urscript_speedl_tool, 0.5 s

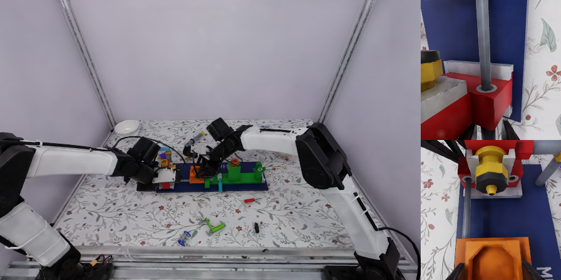R -56 590 520, -67 74 0, -1 -1 100, 50. L -208 605 483, 16 88 44, -3 45 -89, 23. Camera 660, -1 64 77, 100 2 0

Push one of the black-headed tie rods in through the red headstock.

speedl(in_tool([0.000, 0.000, 0.000, 0.00, 0.00, 0.00]), a=5) # right
rq_move(235) # right
speedl(in_tool([-0.003, -0.008, -0.086, 0.06, 0.16, -0.03]), a=5) # left
rq_move(191) # left
